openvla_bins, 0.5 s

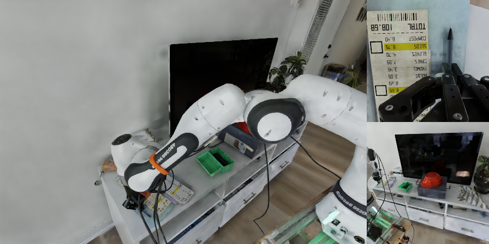R -179 363 750, 8 89 44, -59 40 -70, 7. Camera 731, 5 -85 -53

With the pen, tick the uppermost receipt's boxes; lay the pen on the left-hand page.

138 80 111 142 118 146 0
